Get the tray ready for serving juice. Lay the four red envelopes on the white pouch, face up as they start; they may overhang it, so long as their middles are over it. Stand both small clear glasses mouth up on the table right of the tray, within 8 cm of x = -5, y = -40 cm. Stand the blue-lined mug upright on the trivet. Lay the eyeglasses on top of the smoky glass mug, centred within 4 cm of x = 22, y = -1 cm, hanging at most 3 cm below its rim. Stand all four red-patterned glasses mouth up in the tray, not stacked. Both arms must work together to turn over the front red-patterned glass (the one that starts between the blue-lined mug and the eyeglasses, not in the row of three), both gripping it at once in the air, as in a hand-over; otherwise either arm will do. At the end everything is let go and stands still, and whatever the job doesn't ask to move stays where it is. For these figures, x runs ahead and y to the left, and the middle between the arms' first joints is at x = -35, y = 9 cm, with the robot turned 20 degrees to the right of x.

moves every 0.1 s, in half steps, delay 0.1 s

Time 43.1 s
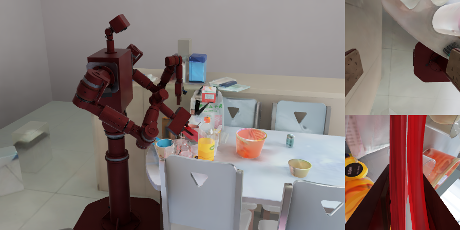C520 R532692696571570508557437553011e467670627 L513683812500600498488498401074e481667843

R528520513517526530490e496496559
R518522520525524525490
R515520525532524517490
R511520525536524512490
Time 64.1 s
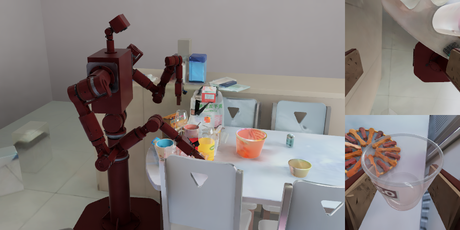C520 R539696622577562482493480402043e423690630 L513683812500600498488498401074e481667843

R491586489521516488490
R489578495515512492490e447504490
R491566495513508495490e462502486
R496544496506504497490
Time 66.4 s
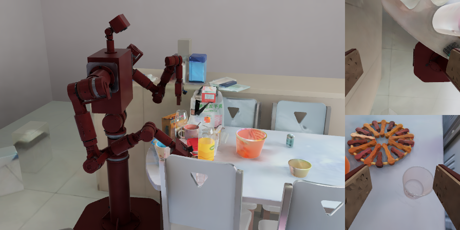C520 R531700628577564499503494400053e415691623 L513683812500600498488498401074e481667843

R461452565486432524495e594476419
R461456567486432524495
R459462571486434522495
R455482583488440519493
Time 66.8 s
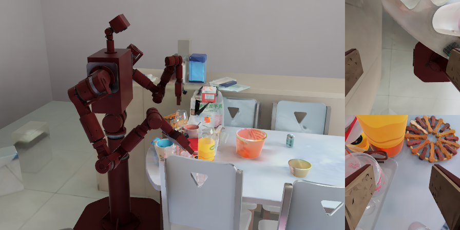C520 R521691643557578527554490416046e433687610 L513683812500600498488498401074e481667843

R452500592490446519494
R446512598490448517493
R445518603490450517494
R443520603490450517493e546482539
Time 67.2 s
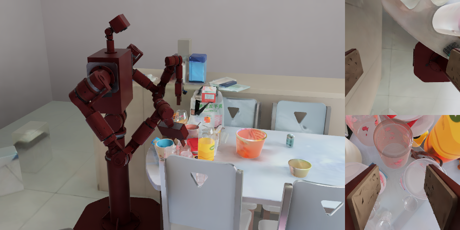C520 R510692663531587538584494446037e447682614 L513683812500600498488498401074e481667843

R443520603490450517494e545480543
R470512558495472511500
R496500515500494502500
hold
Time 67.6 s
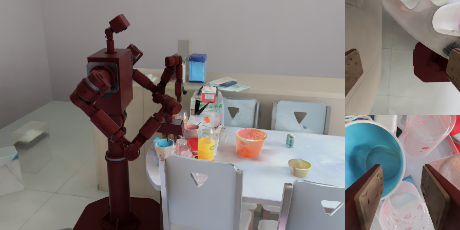C520 R501695680511591540596501472031e453679621 L513683812500600498488498401074e481667843

hold
R501516506
R503530512
R503534512
R505534511
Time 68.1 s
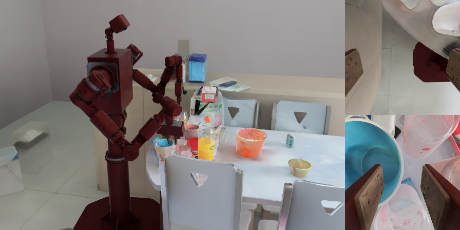C520 R502699681511591540596501471031e452680621 L513683812500600498488498401074e481667843

R505536511
R503536514
R501520508498500500469
R500504502498500500469
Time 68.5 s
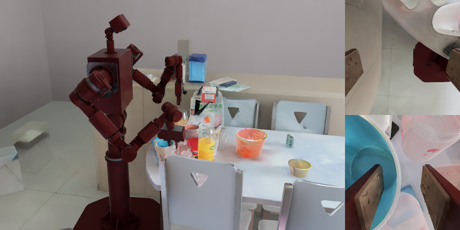C520 R503706683511591539596501471019e449682621 L513683812500600498488498401074e481667843

R500500500500500500494
R500500500500498500494
R500500500500498498494
R500476500
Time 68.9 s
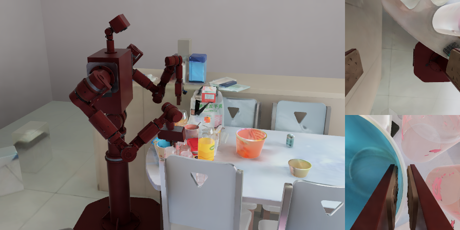C520 R503706684511591539596501471007e449682622 L513683812500600498488498401074e481667843

R498452504
R499436506500502500495
R500432504
R502420502500508500495
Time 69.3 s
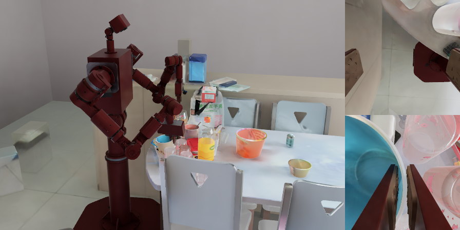C520 R502695684511592538596501471006e456678625 L513683812500600498488498401074e481667843

R502408500500514502495
R510424477500516502495
R517444454500520502495e536470480
R528472421500528502495e518484448
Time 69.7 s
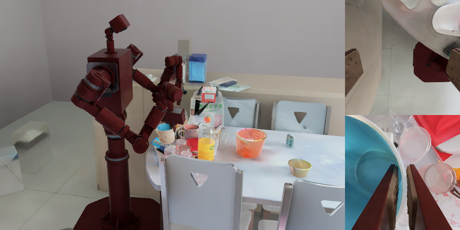C520 R503680681514592537592502461006e464672627 L513683812500600498488498401074e481667843

R537494395500532502495
R538502385498534504495
R538504385498536504495
R540504387498536504495
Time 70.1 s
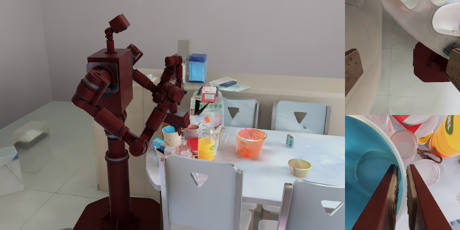C520 R511677659520593532580504440006e465669614 L513683812500600498488498401074e481667843

R542504389498534504495e494486426
R553506398500532504495e497480434
R564508405500532504495
R578512417498532504495
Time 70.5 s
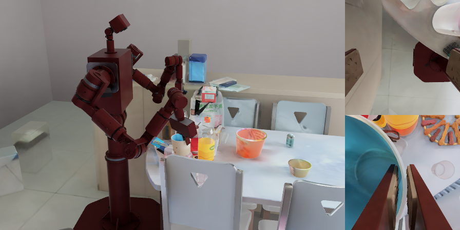C520 R521679636524594526561506421006e464666601 L513683812500600498488498401074e481667843

R589514428498530504495
R596516435498530504495
R598516439498528502495
R590524462500522502495
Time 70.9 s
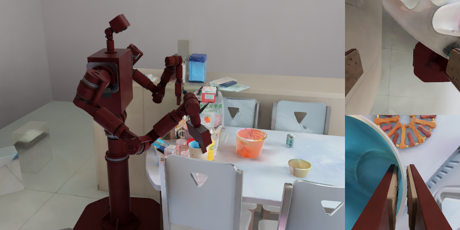C520 R541683620526595519541507409006e469660598 L513683812500600498488498401074e481667843

R585534483500516502495
R577542510500510500495
R572546530
R567552543
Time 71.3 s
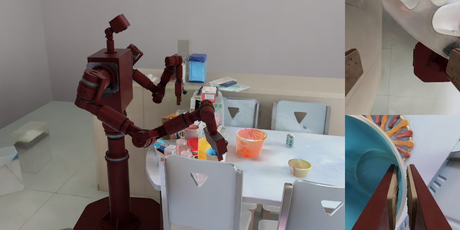C520 R559692618527595516530507405006e476654603 L513683812500600498488498401074e481667843

R567552545e533470559
R546544533e523476548
R526534521
R513528509
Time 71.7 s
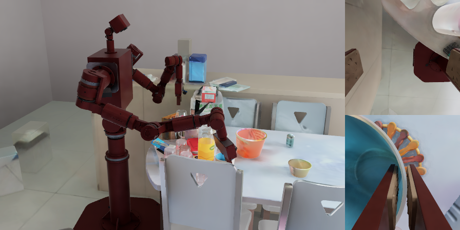C520 R570702626527595516531507405006e481649612 L513683812500600498488498401074e481667843

R502524504
R500514500
hold
hold
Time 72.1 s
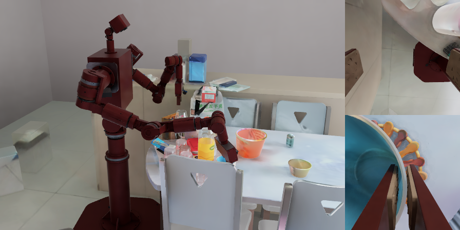C520 R572706626528595516530507405006e482649613 L513683812500600498488498401074e481667843

hold
R502500500500502500523
R502498502500500500523
R500500500500500500507
hold
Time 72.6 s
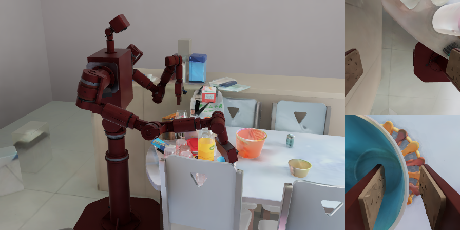C520 R572706626527595516530507405028e481649613 L513683812500600498488498401074e481667843

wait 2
R489464495
R479430488
R454432485502486498506
R430442487503474494506
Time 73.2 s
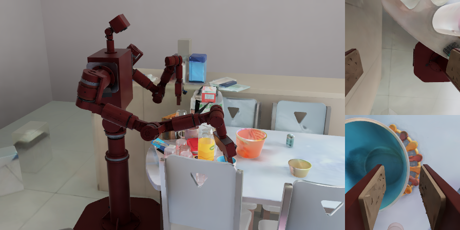C520 R568696625528594517533507406030e480650610 L513683812500600498488498401074e481667843

R410456490505466491512
R397466495507458491511
R401476517507460491510
R412480540507462491508
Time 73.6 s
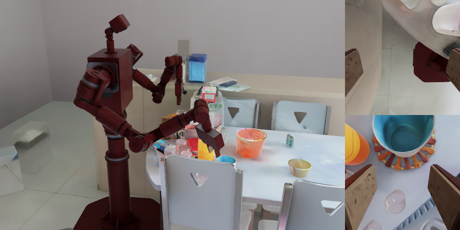C520 R549686624528592529558508419047e471660603 L513683812500600498488498401074e481667843

R425486568505464493507e472536521
R433494588505468493506e480532536
R439494601505468493506
R441496603505466493505
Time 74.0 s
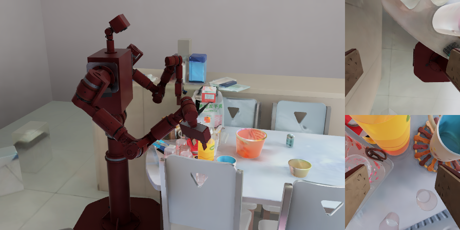C520 R533683640524588540578507437059e465667606 L513683812500600498488498401074e481667843

R441494605505466491507
R439494605505468493506
R443498603505468493506
R446502600505470493505
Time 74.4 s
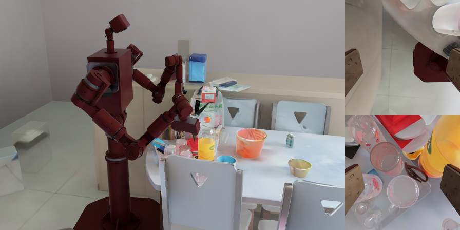C520 R520682663518586548591504459069e462672615 L513683812500600498488498401074e481667843

R461522589506474495500
R476542579504478496500
R493564567504484496500
R504580560504486498500e473520507
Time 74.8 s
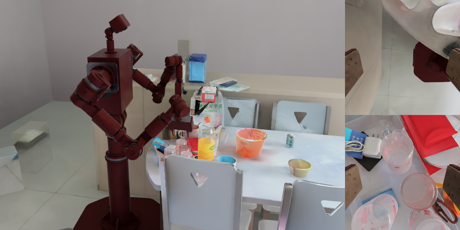C520 R513688682512583554597501478072e458676623 L513683812500600498488498401074e481667843

R501548532500492500500e488510499
R499510506
hold
hold
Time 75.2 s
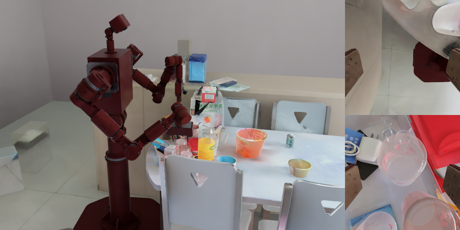C520 R513697688509583555598501483072e454679624 L513683812500600498488498401074e481667842

hold
R502522516 L505490467494500497500
R503546532 L511478432489500493500
R504552536 L512474424487498491500e528482481
R504552534 L512474426487496493500e527476491
R502530520500500500460 L512474428487494495500
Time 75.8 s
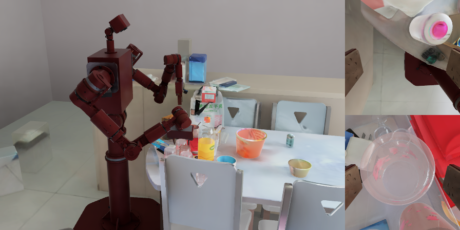C520 R514705693510583555598500482072e452680626 L514679800505599491490491401074e485665837

R498506504500500500460 L510474426487492495500
R500500500500500500460 L508476427488484501500e525482469
R500500500500500500460 L508476429487478505500e525478475
R500466500500500500460 L509476431487476505500
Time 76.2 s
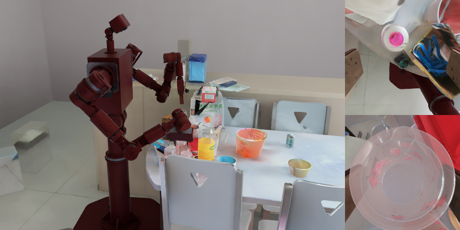C520 R514708695509583555599500483061e452680628 L517674784507598482501482402074e490662830

R500430500 L507478431487474507500
R502404502502508504490 L505478431487472509500
R500390500503516510490 L505476431487470511500e516484464
R496412498509536525490 L505478431485468514500e515482468
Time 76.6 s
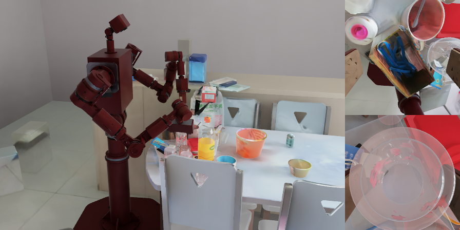C520 R514693695509583555597504478061e457677630 L518669769506596474524473407074e494660820

R495438494514556539490 L503482433487470513500
R491464491520568550490 L501484432488472515500
R487480491522576558490e478512522 L501486432486470520500
R485488490525580560490e470516521 L498488430486472522500
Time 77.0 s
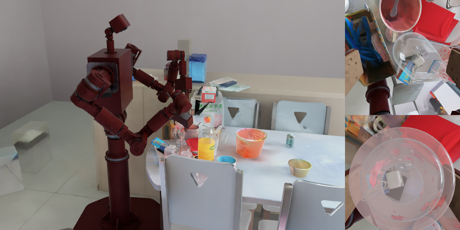C520 R513680693510579560570538440061e459674637 L518665754501594465549469418074e496657811

R487492487525580560490 L496492430488474521500
R487494487525578562490 L495496432488476523500e501492476
R487494489525578564490 L492498430487478526500e502494484
R487496489525576566490e469510528 L493502432487478528500
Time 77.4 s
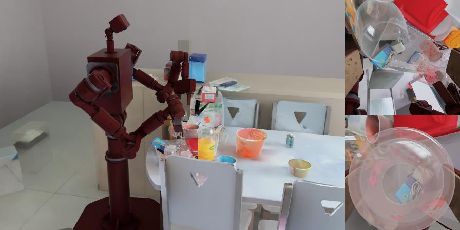C520 R510678691514572568498569427061e452677644 L518664739493589456570472434074e495657803

R487496489527574567490e470510521 L490504431487480530500
R487496487529572567490 L488510431487480528500
R485498488532572569490 L487516431487480528500e491508493
R485500488534570571490e465506528 L487522433489482527500e492510503
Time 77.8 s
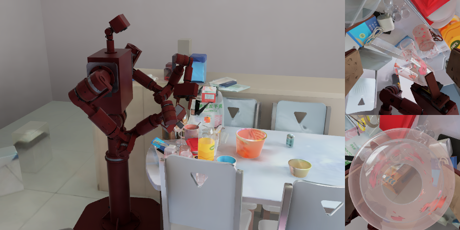C520 R508677688519565573428560465061e445678652 L516665723483582445584483449074e493658797

R487500489534568571490e466506520 L487528437491482525500
R487502487534568569490 L483534433488482523500
R487500487534568569490 L481540434488484523500
R491500495518536538490e480500516 L488524463494490515500e493510507
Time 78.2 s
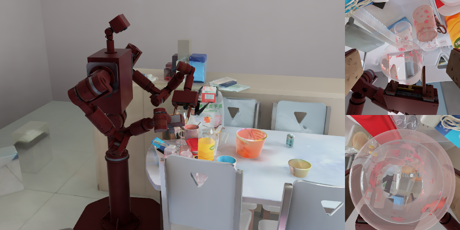C520 R505677685527558577404511525062e438678659 L512671709476573435592496462074e489662795

R498500500505506506490e493510489 L497506492e508496519
hold
hold
hold
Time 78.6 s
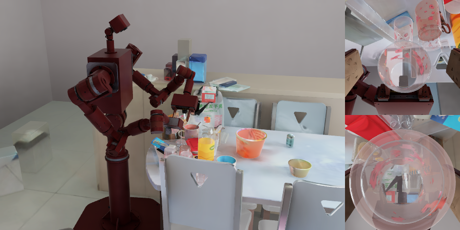C520 R504677685528556577406500534062e436678660 L512674706475570433594500465074e488663795

L492506481
L486512461
Re497516472 L485512457e508488495
Re494520462 L486510461e514484502
L488508465
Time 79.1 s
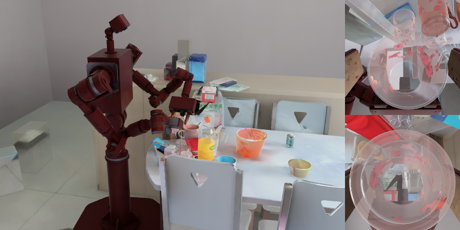C520 R504676685529556578406500534062e436679658 L508676698475570433594500465074e488662793

L488506465
Re497514468 L492502481500502500460
Re497516468 L498500496500502500460e511492509
L500500500500500500460e511492511
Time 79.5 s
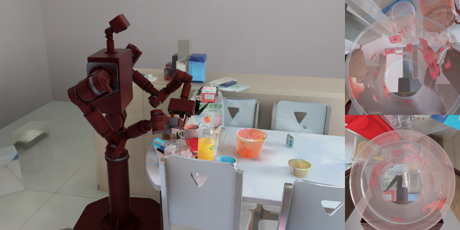C520 R504677685528556578406500534062e435681655 L507677693475570434594500465067e488661791

L500500502500500500460
L500500500500500500460
R498500502500500502514
R498500502500500500513
